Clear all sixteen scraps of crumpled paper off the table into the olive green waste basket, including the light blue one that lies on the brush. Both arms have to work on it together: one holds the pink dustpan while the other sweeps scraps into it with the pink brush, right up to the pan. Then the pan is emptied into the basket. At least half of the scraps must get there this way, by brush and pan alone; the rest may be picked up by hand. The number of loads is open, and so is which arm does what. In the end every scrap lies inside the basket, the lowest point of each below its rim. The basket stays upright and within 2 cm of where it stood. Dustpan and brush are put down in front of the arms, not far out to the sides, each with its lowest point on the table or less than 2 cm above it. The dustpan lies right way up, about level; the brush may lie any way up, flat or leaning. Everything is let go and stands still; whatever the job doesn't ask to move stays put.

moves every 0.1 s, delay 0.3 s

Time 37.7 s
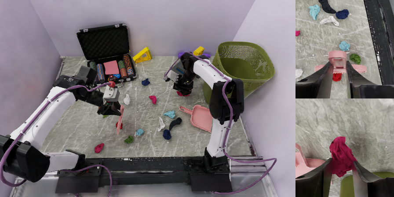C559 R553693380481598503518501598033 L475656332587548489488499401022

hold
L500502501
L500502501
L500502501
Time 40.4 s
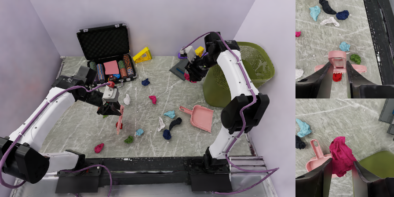C559 R555657381457586526548497587033 L475655332587548489488500401022

R501453498507515513490
R502452498507515513490
R504455499507515512490
R506454500508515512490
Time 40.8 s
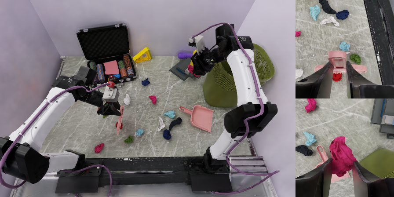C559 R556644381452579538560497580033 L475655332587548489488500401022

R509454500509516511490
R509459502508515510490
R514457503510516510490
R518457504510517509490
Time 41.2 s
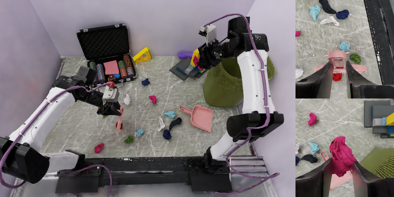C559 R558630380451571551571498571033 L475655332587548490488500401022

R519462506510516508490
R525462507511517507490
R531465507511518506490
R532468508510518504490
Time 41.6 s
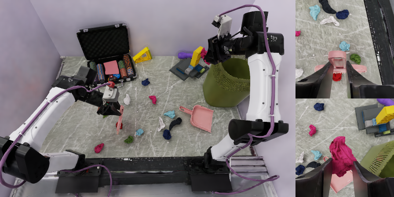C559 R563619379455563563581500559033 L475656332587548489488500401022

R539473510510518503490
R543479511509517502490
R542486512507516501490
R543496515506513500490 L507500513500496500490
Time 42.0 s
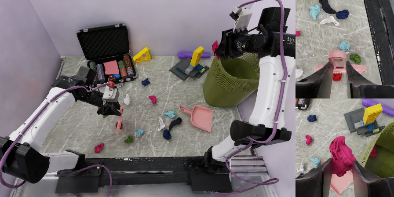C559 R572611378462556573589501545033 L475656332587548489488500401022

R540505519505510499490 L514501527500492500490
R537510521504507499490 L517501534500490499490
R534522523502504499490 L521500541501488499490
R531528525501501498490 L523498543501487499490
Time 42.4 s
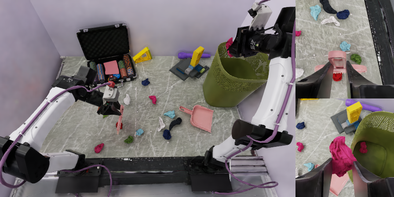C559 R584608379473553580595501532033 L475656333587548491490500401022

R528532527 L523497542501487499490
R526536528500497497490 L523496544502487498490
R525539529500496497490 L524492548503486498490
R523539529499495497490 L523488546504487497490
